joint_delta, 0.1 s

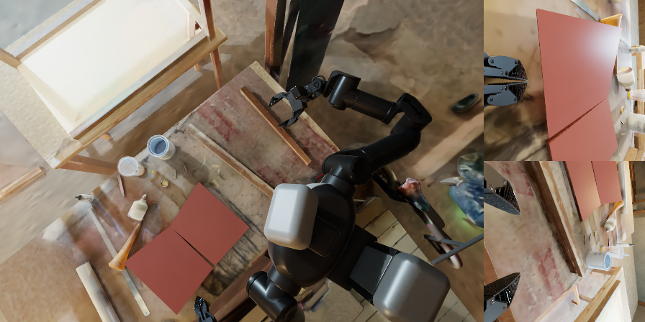R joints 63 -54 -51 -124 -37 16 54, 310 -357 218, 44 63 -64, 82 -57 0, 92. L joints 35 14 59 -85 1 -6 -76, 157 553 44, 70 -31 -64, -40 -91 0, 0. Camera 241 13 1335, 7 -11 -99, -85 -53 0

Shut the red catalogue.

R500500500500500500500501 L475509476477484539518500
